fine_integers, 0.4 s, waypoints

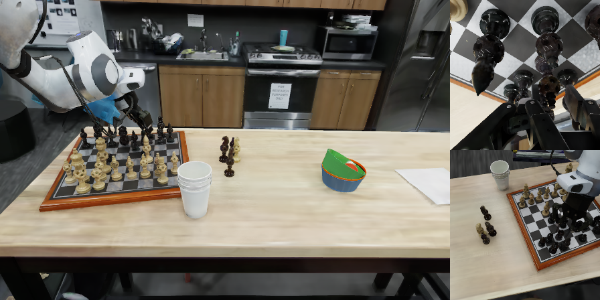R 713 -38 77, 41 -21 -89, 47 88 0, 34. Camera -66 -458 481, 85 16 -49, 20 -98 3
71317,-3770,7748,6522,25939,-1531,3407

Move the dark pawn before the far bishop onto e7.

69552,-3169,10819,10396,26661,-1533,3424
